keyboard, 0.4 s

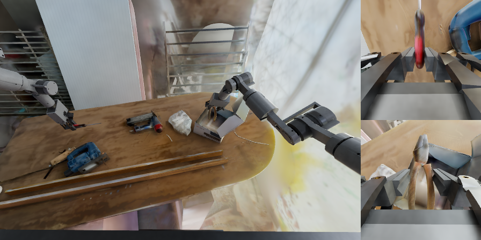R 212 683 765, -2 85 52, 98 12 -16, 46. L -662 718 641, -5 98 20, 23 21 -95, 17. Base. Camera 848, 0 72 70, 100 0 0

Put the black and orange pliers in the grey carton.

R> d2 f14 w2 x46 L> x17
